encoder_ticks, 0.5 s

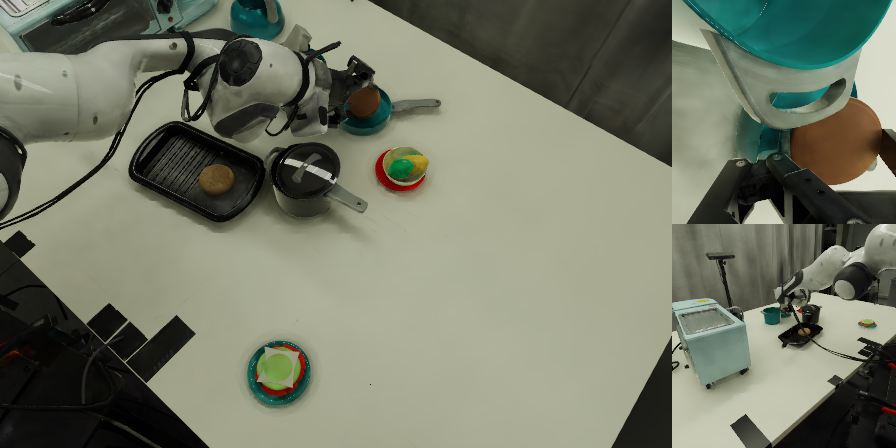R joints -13 86 -25 -41 47 167 68, 833 -398 47, 61 -30 -73, 67 -29 68, 67. Camera 207 -657 845, 40 21 -89, 44 -90 -1
1902,3032,1766,1577,2580,3944,2826,67

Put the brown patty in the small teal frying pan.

1886,3064,1763,1634,2573,3919,2839,27
